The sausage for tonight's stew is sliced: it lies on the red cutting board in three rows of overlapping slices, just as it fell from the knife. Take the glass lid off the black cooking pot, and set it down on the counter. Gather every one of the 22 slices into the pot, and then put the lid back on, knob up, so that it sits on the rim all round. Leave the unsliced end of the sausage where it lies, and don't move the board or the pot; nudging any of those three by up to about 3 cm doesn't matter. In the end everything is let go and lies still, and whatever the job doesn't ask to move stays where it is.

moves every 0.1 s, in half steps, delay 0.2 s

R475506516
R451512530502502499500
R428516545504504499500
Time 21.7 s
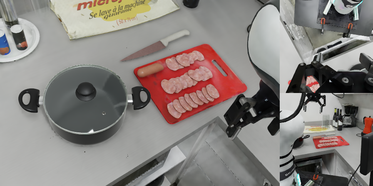C555 R565623313493599485403490480088e554554205

R416520552505506497500
R412524553503506497500
R414524552502508499500
R416524552502508499500
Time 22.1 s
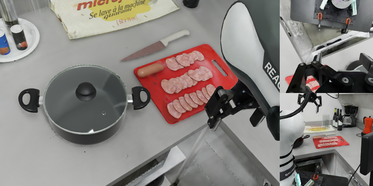C555 R558624318494599487402491480088e555552208

R416522552502508499500
R418520553504508499500
R415516556504508499500
R415516556504508499500
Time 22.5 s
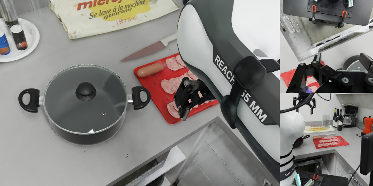C555 R544628326495599489402493482088e554549214

R415516556502506501500
R414516558502506501500
R412516558502508501500
R414516558502508501500
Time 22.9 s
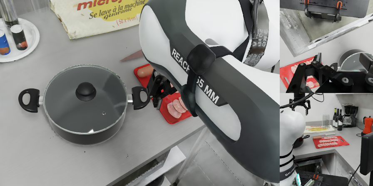C555 R532631334496600492401495484088e553546222

R412518558502508499500
R412518560502508499500
R412518558502508501500
R410518557500506500500
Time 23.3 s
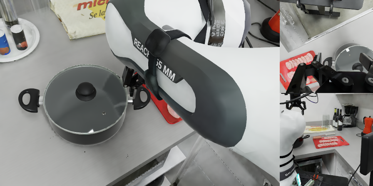C555 R520634341498600494401497486088e551543231

R410518559500506500500
R410518559502508501500
R410518559502508501500
R412520560502508499500
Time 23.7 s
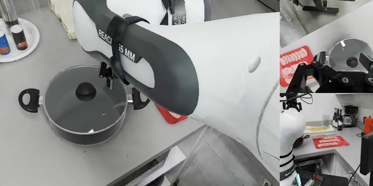C555 R508636349498600496401498488088e548541241

R416520559502506499500
R423518558503506497500
R434518553501504496500
R444514547502504494500
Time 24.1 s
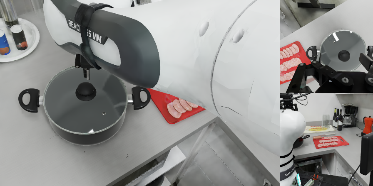C555 R495639356497600498400497491088e545541252

R464510536501504496500
R471508532503504497500
R476506527503504497500
R477506523503502495500
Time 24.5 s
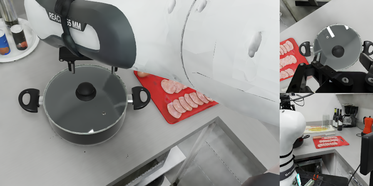C555 R487641361498600498400498492088e542542260

R478506521503502495500
R480506520
R483506518
R485506519
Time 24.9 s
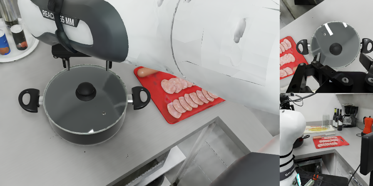C555 R483642364499600499400498493088e541543264

R485506519
R488504515
R493504513
R497502510
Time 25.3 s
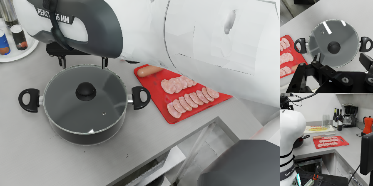C555 R481642365499600499400499493088e540543266

R500502508
R500502506
R501502504
hold
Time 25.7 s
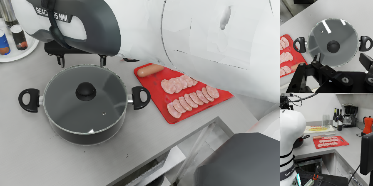C555 R480642366499600499400499493088e540543267

hold
hold
hold
hold
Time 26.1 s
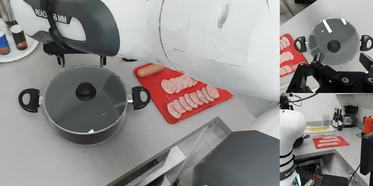C555 R480643367500600499400500493088e540544268

R500528508500502500488
R500556516500502500488
R501578521500500500492
R502594523
R504600524
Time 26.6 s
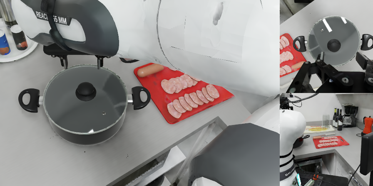C555 R480646368500600500400500494075e539544270

R508596525
R508590523
R509582519
R509568515
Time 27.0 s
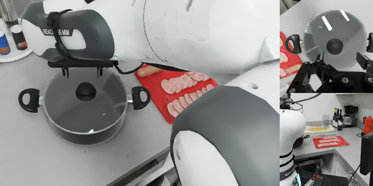C555 R479660372500600500400500493077e537547278

R510558511
R509546506
R510532503
R508526500
